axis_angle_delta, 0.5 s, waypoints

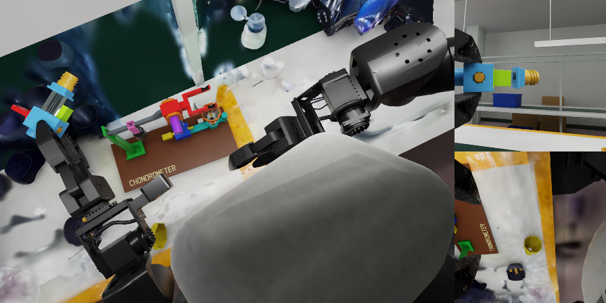R 224 -31 240, -8 65 -76, 8 76 65, 68. L 387 278 367, 97 21 11, 11 3 -99, 36. Camera 145 34 873, 19 -7 -98, -34 -94 0

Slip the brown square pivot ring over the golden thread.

right position: -3.1 -10.9 -11.8; rotation: -0.96 0.26 0.05 33.0; gripper: 6.8
left rotation: -0.17 0.08 -0.98 0.1; gripper: 0.0
